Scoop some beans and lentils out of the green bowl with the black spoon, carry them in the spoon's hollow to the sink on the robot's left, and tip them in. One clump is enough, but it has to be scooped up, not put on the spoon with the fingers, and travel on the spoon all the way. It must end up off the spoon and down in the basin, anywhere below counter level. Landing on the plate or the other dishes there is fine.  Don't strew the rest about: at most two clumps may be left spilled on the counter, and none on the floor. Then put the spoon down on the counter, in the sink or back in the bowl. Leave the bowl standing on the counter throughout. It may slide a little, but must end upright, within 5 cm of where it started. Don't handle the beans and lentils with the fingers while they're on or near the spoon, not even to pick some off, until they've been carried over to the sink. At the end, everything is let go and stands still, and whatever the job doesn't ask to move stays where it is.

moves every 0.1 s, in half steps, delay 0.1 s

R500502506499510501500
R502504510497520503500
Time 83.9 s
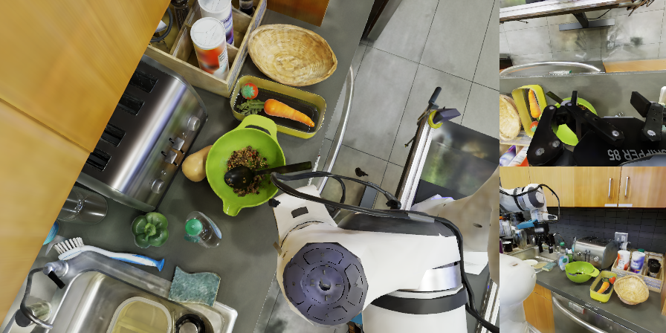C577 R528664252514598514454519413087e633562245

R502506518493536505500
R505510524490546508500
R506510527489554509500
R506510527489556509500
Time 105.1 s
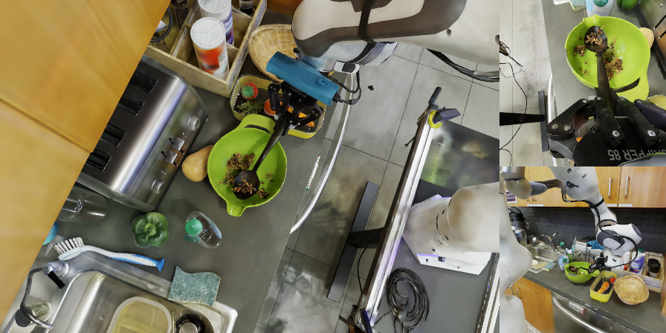C577 R518688314466575443419507558018e601563278

R488438511500494508490
R493460507503494506490
R499478504502496504490
R499488504
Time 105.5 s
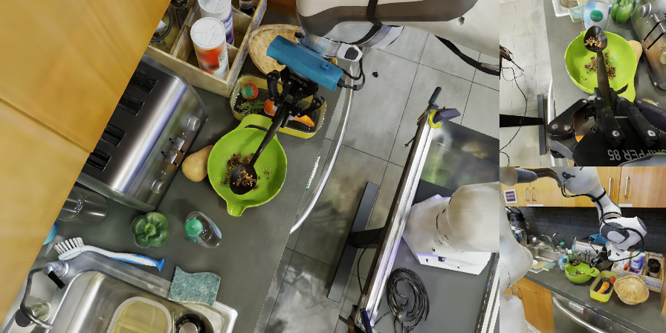C577 R517681314466575443418506557018e601562276

R497494503
R499494504
R497494506
R496496504
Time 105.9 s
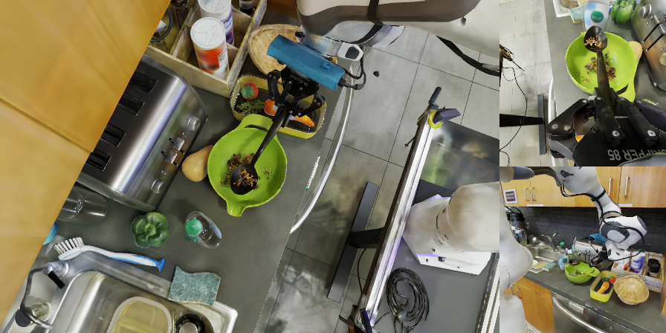C577 R517680314466574443418506556018e601562275

R494496503
R494498500
R496500499
hold
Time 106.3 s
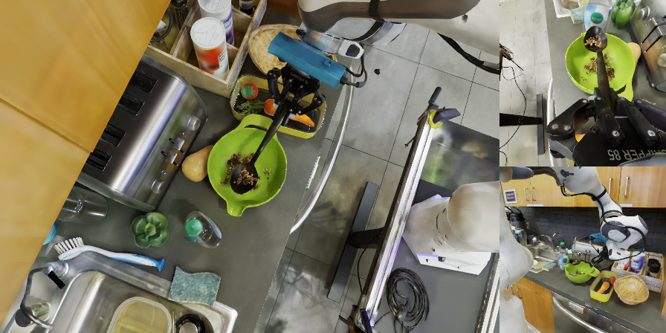C577 R517680315466574443417504556018e601562275

hold
hold
hold
hold
hold
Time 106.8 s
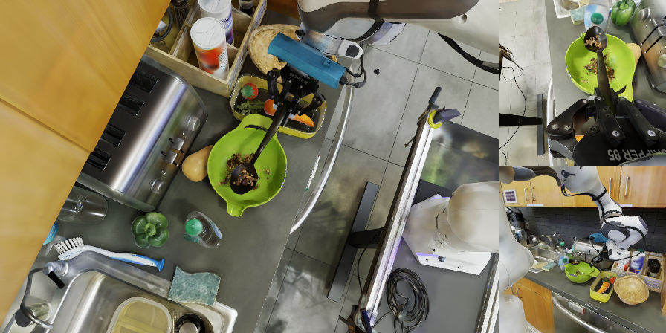C577 R517680315465574442417505556018e601562276

hold
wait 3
R505494480501498499490
R509488460
R515480433501494499490
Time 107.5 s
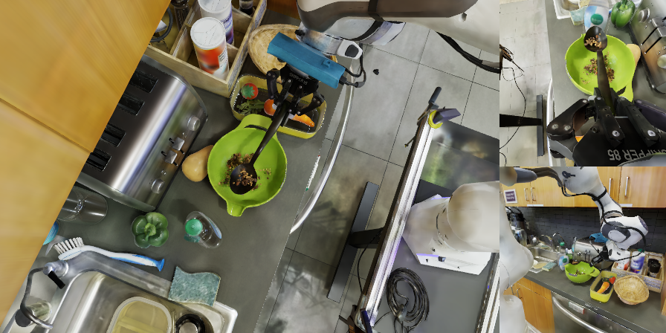C577 R516679313465573441417505555018e601562274

R524476414506492497490
R528478412507492495490
R531478406511494494490
R531478404511494494490
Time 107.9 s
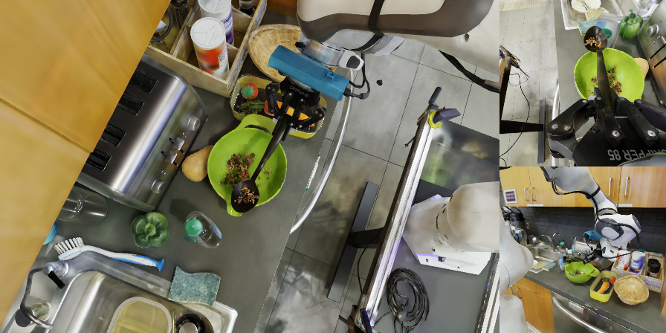C577 R517675302467571438414505551018e600561264

R533478401511494494490
R530486428512496495490
R525488428511500497490
R519486423510502498490
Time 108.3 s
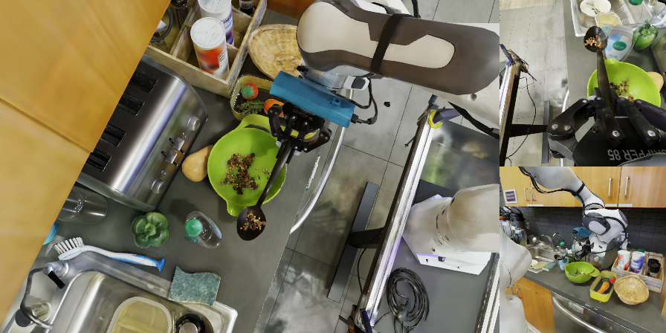C577 R518672290470573438413506548018e599561249

R517484410507502498490
R516488431508502497490e533520398
R512488430510506495490
R505486423507510495490
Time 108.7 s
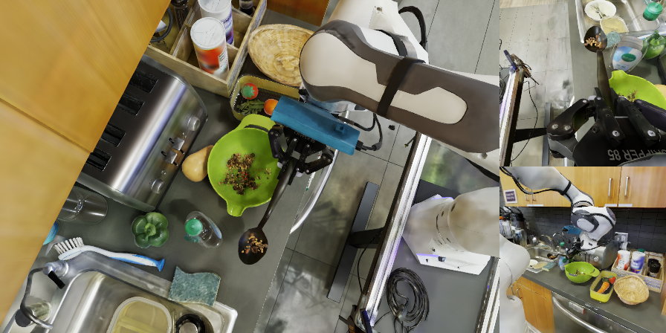C577 R518670279471573439412504547018e602563236

R497484411507512495490
R502490432507510495490
R501490431507510495490
R496492427505512494490
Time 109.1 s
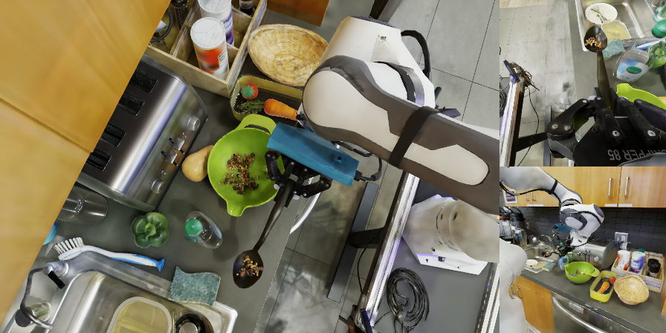C577 R516668267470574440413504549018e606566226

R489492414505514494490
R495496434505512494490
R495496431508514494490
R492496431507514495490
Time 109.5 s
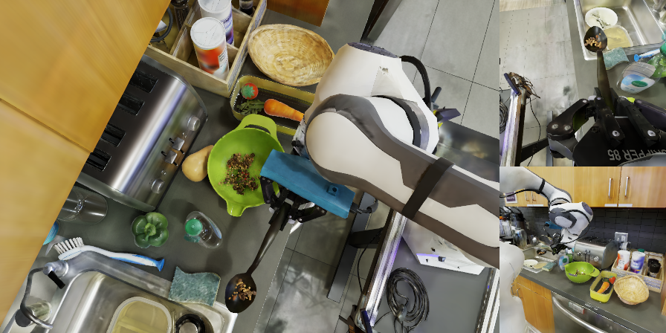C577 R513666256469574441414505551018e612570218

R487496419507516495490e572542438
R493500439507514495490e560534452
R491500438510514495490
R487498437508516497490
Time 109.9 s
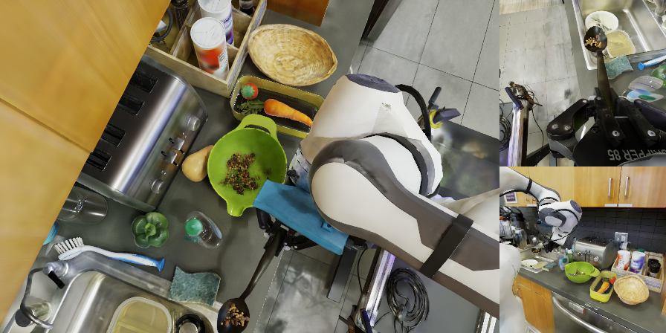C577 R510665244468575442416506554018e618574211

R481496426508518497490
R487500445508516497490
R483500444510514498490
R474498442510516498490
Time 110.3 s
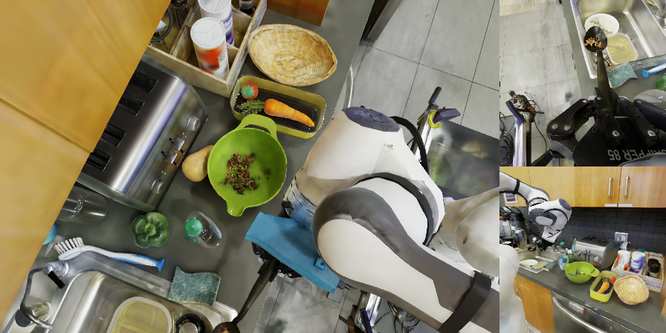C577 R507664234467576444418506556018e624577207

R464496430510516498490
R470496446510514498490e535518486
R458498451513512498490e515512489
R443500456515510498490
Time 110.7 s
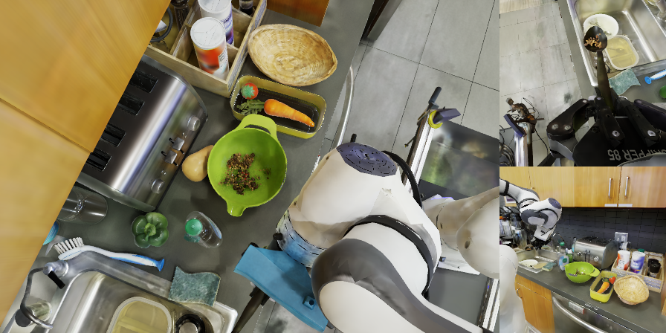C577 R503664224466578448420505559018e626580204

R427504453517510499490
R440502465513508498490
R428508478514506499490
R416510491517506499490
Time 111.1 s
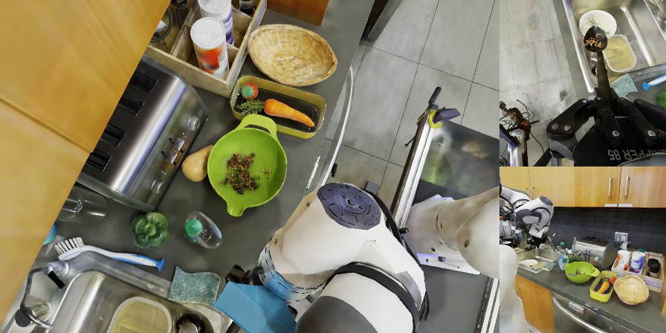C577 R495665217466582455420500560018e623582202

R402516495521504498490
R423510498515504498490
R421512504517502496490e427490509
R416512510520500496490e423494511
